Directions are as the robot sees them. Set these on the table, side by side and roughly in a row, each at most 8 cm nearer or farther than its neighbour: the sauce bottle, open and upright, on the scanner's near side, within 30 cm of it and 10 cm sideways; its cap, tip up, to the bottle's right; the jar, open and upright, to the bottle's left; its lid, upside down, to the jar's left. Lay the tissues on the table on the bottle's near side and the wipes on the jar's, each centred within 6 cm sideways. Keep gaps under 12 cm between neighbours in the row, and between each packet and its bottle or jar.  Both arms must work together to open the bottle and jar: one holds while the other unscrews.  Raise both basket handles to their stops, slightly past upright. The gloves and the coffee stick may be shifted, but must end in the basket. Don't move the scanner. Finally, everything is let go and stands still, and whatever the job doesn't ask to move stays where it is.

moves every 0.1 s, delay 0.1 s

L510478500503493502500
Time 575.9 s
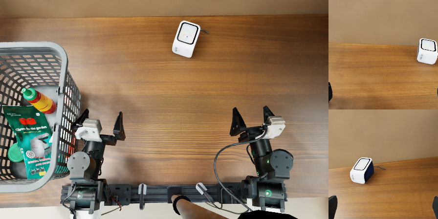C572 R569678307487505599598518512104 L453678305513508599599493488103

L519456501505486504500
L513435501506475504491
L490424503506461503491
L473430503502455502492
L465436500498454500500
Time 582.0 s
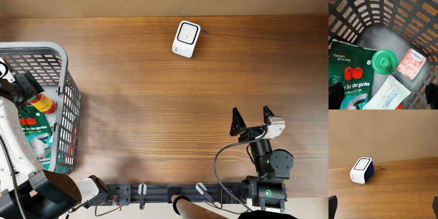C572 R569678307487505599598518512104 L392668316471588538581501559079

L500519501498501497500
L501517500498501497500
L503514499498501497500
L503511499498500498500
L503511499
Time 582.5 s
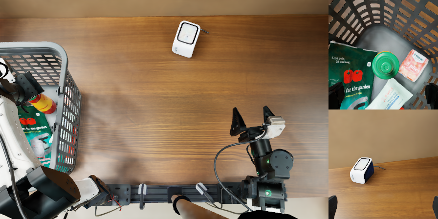C572 R569678307487505599598518512104 L391670317472588538581501558079

L503511499
L503511499
L503509499
L503506499
L502502500
hold
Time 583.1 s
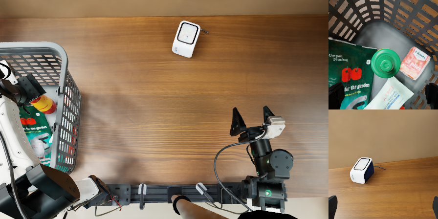C572 R569678307487505599598518512104 L392673316473589536581501558079

hold
hold
L498508504
L496518507
L497517504
L498519503
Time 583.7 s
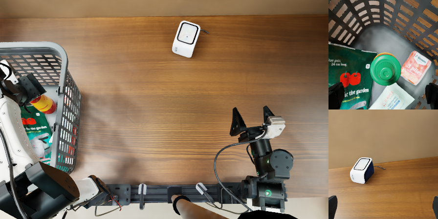C572 R569678307487505599598518512104 L391676318472588537581501558079

L497515505
L496516506
L498513503
L499511502
L498509502
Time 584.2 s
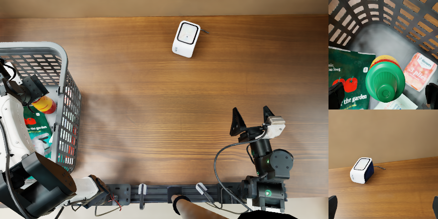C572 R569678307487505599598518512104 L389682319473589537581501559079

L498509503
L498511502
L498511502
L498510502
L499508502
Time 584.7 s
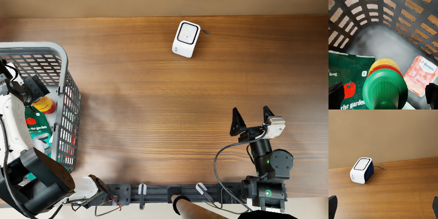C572 R569678307487505599598518512104 L388685321472589537581501559079

L500505501
L500503500
L500502500
L500502500
L500502500
hold
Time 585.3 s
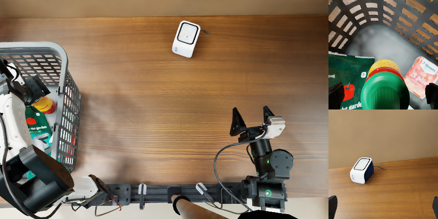C572 R569678307487505599598518512104 L388686321473589537581501559079

hold
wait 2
L500500500500500500460
L500500500500500500460
L500500500500500500473
L500500500500500500489
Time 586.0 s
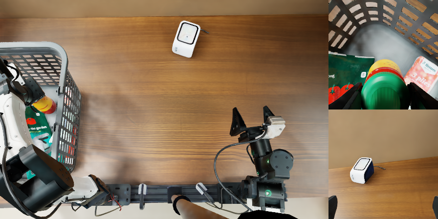C572 R569678307487505599598518512104 L388687321473589536581501559041

L500500500500500500490
L500500500500500500491
L500500500500500500491
L500485499
L500470499500501501490
L499455501501502502490
L494454507505502505490
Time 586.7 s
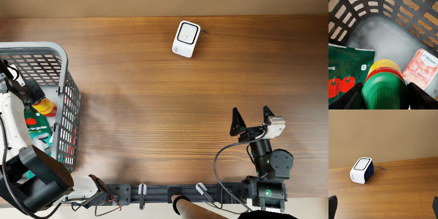C572 R569678307487505599598518512104 L390686318476592532581501559041

L490443512509502509490
L492437509508504510490
L493431506508504511490
L492439506508504512490
L493438505509505513490
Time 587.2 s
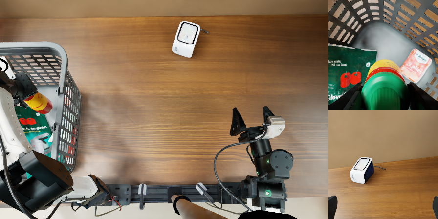C572 R569678307487505599598518512104 L389673319475591533582501557041

L496435501508506514490
L495426500509506516490
L495432501509505516490
L495431498509506517490
L497429495509507518490
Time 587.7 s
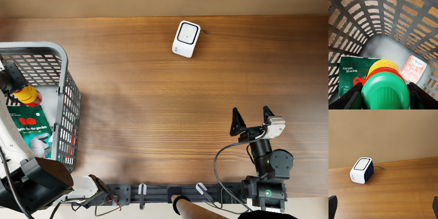C572 R569678307487505599598518512104 L388661320471588537585506553041

L497421494509507520490
L497429495510506518490
L498428493510506519490
L500428491509507520490
L500421489510508522490
